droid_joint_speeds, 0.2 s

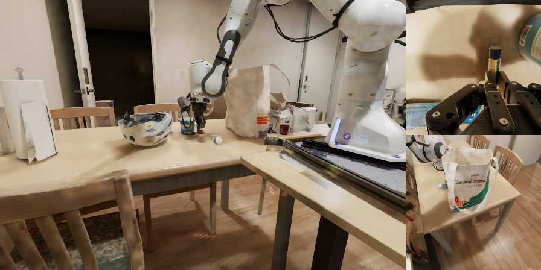R joints 34 43 -6 -111 -24 160 152, 564 286 32, 22 -12 -97, 96 -12 23, 14. Camera -368 698 287, 88 -40 -26, -42 -91 0

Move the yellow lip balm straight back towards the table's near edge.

[0.09, -0.56, 0.09, -0.56, 0.03, -0.10, -0.03, 0.99]
